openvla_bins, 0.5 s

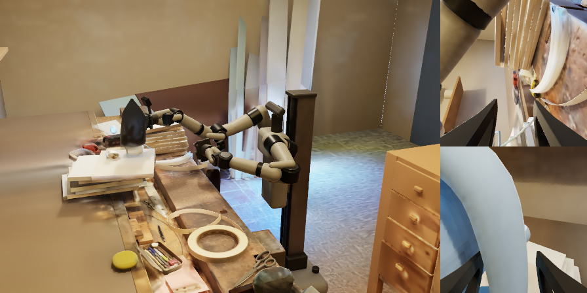R -410 -107 1937, -77 19 -61, -64 -27 72, 49. L -116 7 2075, -54 -12 83, 16 96 24, 35. Base. Camera 913, 0 -94 -34

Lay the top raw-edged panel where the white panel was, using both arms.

162 109 156 140 129 139 142 119 117 142 132 116 116 103 128 128 128
